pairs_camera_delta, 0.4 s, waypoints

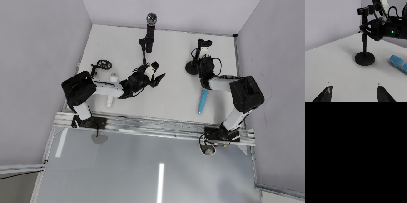R 282 -312 982, 0 -88 47, -100 1 3, 26. L 41 -172 926, 75 -53 38, 64 72 -26, 61. Camera 986, 1 -35 -94

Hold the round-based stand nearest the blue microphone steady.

R: position x=-72 y=+16 z=-65 rotation rx=+0.4 ry=-10.2 rz=-21.8 grip=-26 | L: grip=-1
